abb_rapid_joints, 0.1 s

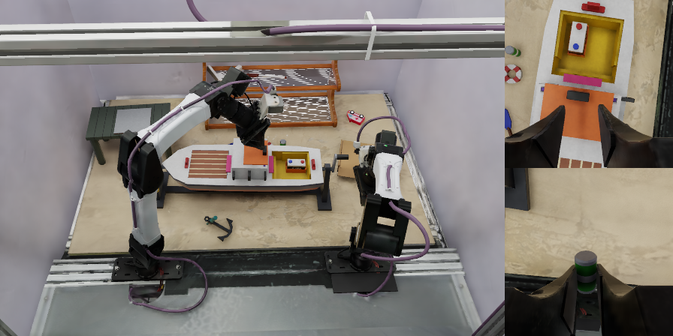R joints -17 55 42 -59 -9 -22, 163 -340 96, 33 6 -94, 13 -99 -2, 21. L joints -42 99 102 -55 29 31, 272 -29 252, 8 -72 -69, -99 -11 0, 36. Camera -638 29 1172, 66 -2 -75, -4 -100 0
T_ROB_R: MoveAbsJ [-16.7,55.2,42.1,-59.1,-9.3,-22.2], vmax, fine, tool0;
T_ROB_R: g_MoveTo 21.4;
T_ROB_L: MoveAbsJ [-42.2,99.1,102.4,-54.6,28.5,30.7], vmax, fine, tool0;
T_ROB_L: g_MoveTo 36.1;

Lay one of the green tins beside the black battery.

T_ROB_R: MoveAbsJ [-4.6,55.6,48.9,-62.9,-3.3,-7.4], vmax, fine, tool0;
T_ROB_R: g_MoveTo 0.0;
T_ROB_L: MoveAbsJ [-38.6,92.1,96.4,-57.4,29.9,32.8], vmax, fine, tool0;
T_ROB_L: g_MoveTo 36.3;
